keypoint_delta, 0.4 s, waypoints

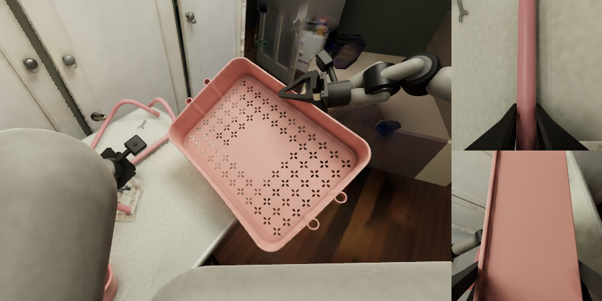R 142 300 467, -93 29 23, 37 82 44, 74. L -307 513 450, 1 69 72, 70 51 -50, 17. Base. Camera 530, -1 71 71, 100 2 0

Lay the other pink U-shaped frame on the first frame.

R498602489528491570484438508 L503498503514505495488485513 B500500500
